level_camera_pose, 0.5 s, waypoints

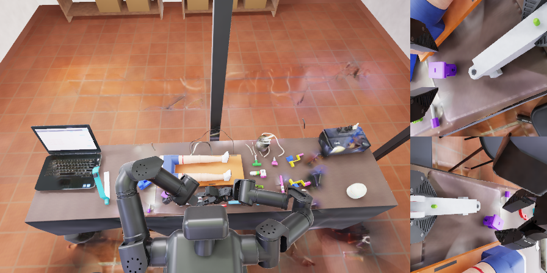R -58 1310 375, -76 65 -4, -4 1 100, 26. L -218 1267 402, -44 86 24, -48 0 -88, 56. Camera 1339, 0 84 54, 100 0 0
R485828344424565496496501600026 L446817350456586524452500412056

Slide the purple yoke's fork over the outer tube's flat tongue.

R485828344424565496496501600015 L440825353455586523453500412042
